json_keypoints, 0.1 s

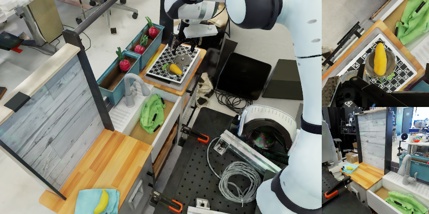R 520 -456 217, 7 11 -99, 66 74 13, 85. Camera 223 340 915, 28 -54 -79, -89 -46 0
{"arm": {"points": [511.1, -468.5, 335.6, 485.4, -494.3, 209.8, 554.5, -416.7, 223.4]}}

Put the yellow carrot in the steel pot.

{"done": true}
